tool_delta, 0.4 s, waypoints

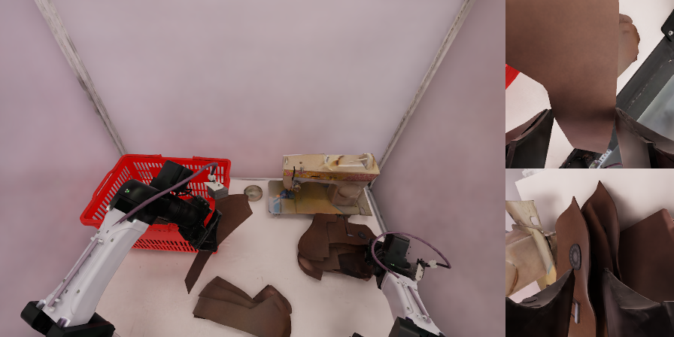R 417 786 394, 41 68 60, -22 72 -66, 25. L -114 578 315, 60 78 16, 61 -32 -73, 57. Camera 878, 0 71 71, 100 0 0

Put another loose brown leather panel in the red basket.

R501491507502500499495 L539443446505524438486
